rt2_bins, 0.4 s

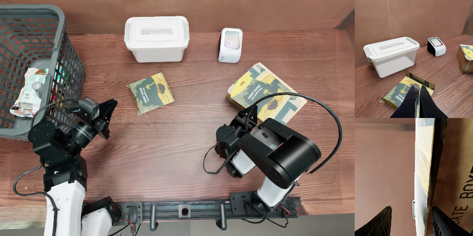R 304 -256 105, 74 -67 -6, -4 5 -100, 42. L 306 193 246, 78 -61 -15, -61 -79 2, 0. Camera 60 29 792, 33 -3 -94, -8 -100 0

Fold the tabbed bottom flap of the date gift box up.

0 128 128 128 128 128 128 149 128 128 128 128 128 128 255
